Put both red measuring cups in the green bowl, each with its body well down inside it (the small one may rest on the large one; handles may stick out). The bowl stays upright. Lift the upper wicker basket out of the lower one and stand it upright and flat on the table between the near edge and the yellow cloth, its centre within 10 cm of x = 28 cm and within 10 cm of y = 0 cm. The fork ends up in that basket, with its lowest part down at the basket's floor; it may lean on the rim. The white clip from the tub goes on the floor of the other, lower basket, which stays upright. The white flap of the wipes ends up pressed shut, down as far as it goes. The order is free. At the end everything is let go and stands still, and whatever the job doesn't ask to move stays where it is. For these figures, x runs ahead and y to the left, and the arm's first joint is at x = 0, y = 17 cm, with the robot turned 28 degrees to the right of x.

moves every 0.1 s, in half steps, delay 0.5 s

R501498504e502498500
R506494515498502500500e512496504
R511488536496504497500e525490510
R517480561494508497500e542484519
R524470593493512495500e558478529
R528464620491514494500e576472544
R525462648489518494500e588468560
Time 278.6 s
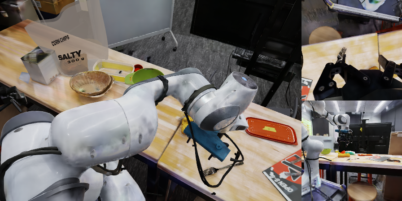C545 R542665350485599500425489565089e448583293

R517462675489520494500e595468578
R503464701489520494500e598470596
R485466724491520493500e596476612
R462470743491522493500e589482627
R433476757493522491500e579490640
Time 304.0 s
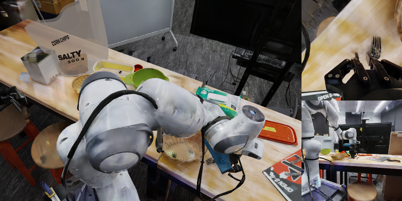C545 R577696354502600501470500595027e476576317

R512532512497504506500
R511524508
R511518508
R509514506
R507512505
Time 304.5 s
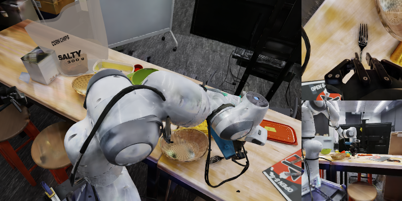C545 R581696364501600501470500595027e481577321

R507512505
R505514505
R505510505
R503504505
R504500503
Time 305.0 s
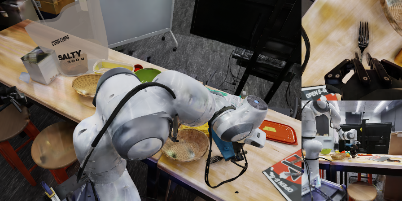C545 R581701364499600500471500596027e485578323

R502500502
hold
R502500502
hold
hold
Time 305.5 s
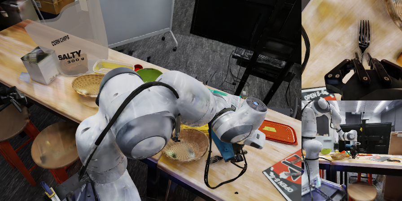C545 R582703364499600500471500596027e486578324

hold
hold
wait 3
R502500498500500500473
R502500498500500500473
R500500500500500500475
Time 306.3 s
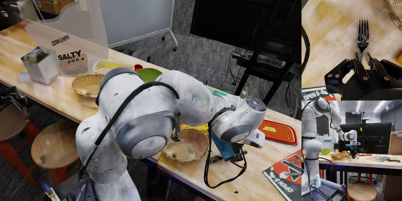C545 R582703365500600500472500596027e486578324

R500502502500500500486
R502492500500500500493
R504482499500500500493
R513446494500500500493
R520408489
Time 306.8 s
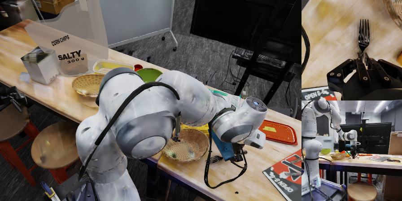C545 R582702364500600500472500596007e486578324

R514376488
R504354486
R494386487
R488426486
R484464485
R486486484495498503493
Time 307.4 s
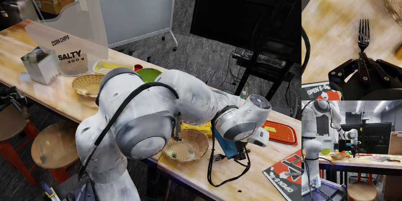C545 R586695365500600501473499596007e485578323

R490492486
R496492489
R499492492
R501492496
R500494498
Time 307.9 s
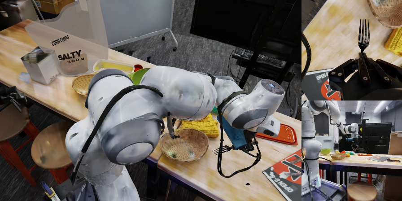C545 R586682364500600501473499596007e480577320

hold
hold
hold
hold
hold
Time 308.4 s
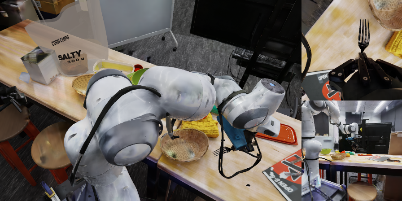C545 R585681363500600500472500596007e480577320

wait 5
R471494504497498504494
R443486505496498510494
R418478505496500514494
R402476507496502512494
R394480506498502510494
R388486505498502510494
R386492504498502510494
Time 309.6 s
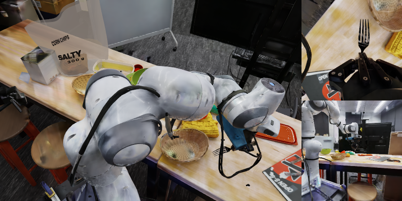C545 R583681363497600499471500596007e478577319

R386496504498504510494
R386498506498504510494
R385500508500504510494
R385502510501504508494
R385502510503504509494
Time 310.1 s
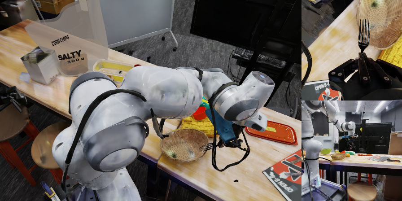C545 R566677364488599495470501595007e471576315

R385508510502504511494
R383512510502506512494
R387516511500506512494
R418514509501506508494
R434530508501504506494
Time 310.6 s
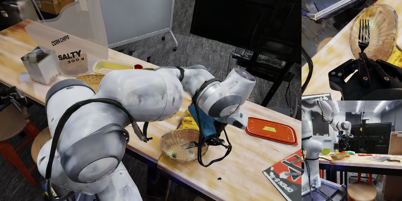C545 R548677365482598492470502595007e461577310

R448540508503506507494
R452548509503506509494
R460548510503506507494
R470544513503506505494
R477540517504506501494
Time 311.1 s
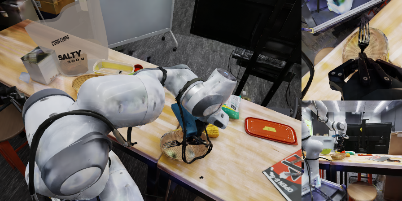C545 R531679365475596490470502595007e454578306

R485530518504506501494
R491528519504506499494
R497528518504506499494
R499532518505506497494
R499534518504506499494
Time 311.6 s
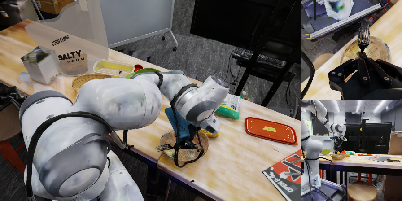C545 R525684364470595489470502595007e454578305

R497536518504506499494
R497530518504506499494
R499524518504506499494
R499518518504504499494
R499514518505504497494
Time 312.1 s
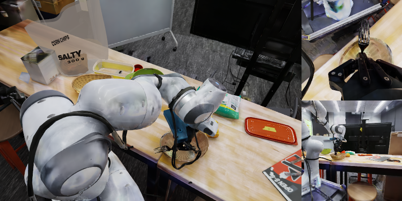C545 R524688364470595488470502595007e454578305

R499512518507504497494
R499512518507506497494
R498510512504504499494
R499508506
R500504502
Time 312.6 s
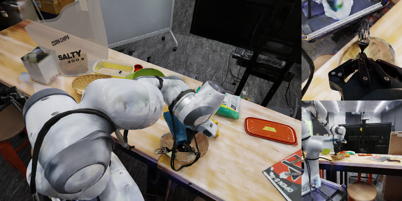C545 R524690364470595488470502595007e455578306

hold
hold
hold
hold
hold
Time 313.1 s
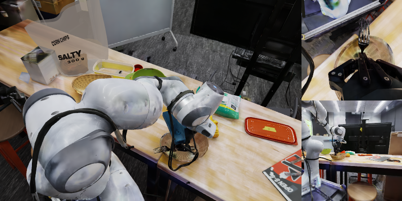C545 R523691367470595491471500596007e455578307

hold
hold
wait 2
R500500500500500500522
R500498500500500500522
R500500500500500500521
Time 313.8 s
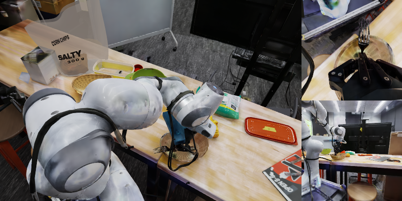C545 R523691366470595491472500596007e455578307

R500500500500500500511
R508472501
R517446505
R515408504500500500472
R508378499500500502472
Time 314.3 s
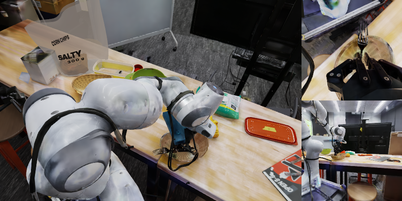C545 R523691366471595491472500596026e455578307

R501398496498500502475
R497432493498500502485
R493466491498500502495
R492486489
R494492489
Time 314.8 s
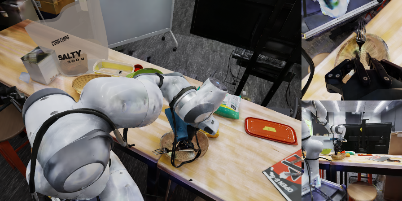C545 R526683368471595492472500596016e454578306

R494492489
R495492491
R499492494
R501494494
R503496496
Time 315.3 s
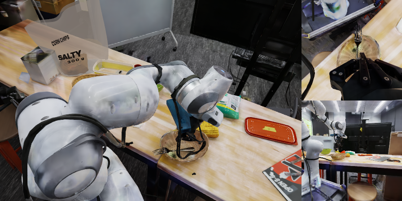C545 R526676368471595493472499596000e452579305

R503498496
R503500496
hold
hold
hold
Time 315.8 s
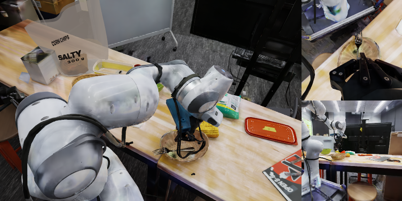C545 R525675368470595492472499596000e452579304

hold
hold
R509498509e509498506
R537492534501502494500e531492521
R578484573502504488500e564484544
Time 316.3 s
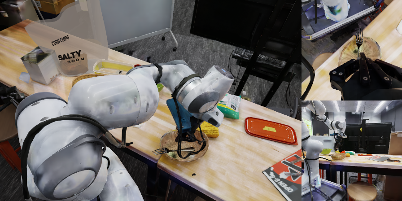C545 R526675367470595491472500596000e452579305

R625480619503508482500e604480575
R664486668506510477500e643480608
R692500706506510475500e673490639
R648514663504506485500e641498617
R654528680504508485500e649514631
R661538700509510481500e650534641
R626528662508508485500e614532609
R626538678509506483500e617548620
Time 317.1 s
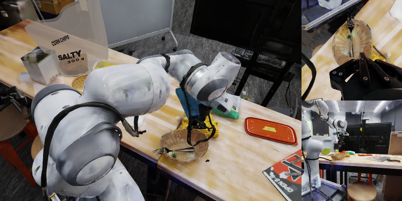C545 R541669381481598496477499597000e461577311

R623546683511508481500e613562621
R622552689513508482500e608572622
R604556672513508484500e596574612
R580550632510506489500e573564588
R553536585507504493500e548546558
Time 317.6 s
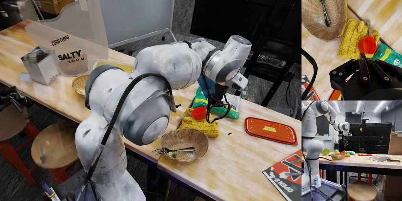C545 R568672414493600502482497598000e485580333

R535518548505502495500
R524506528
R517502519
R512504516
R510508514
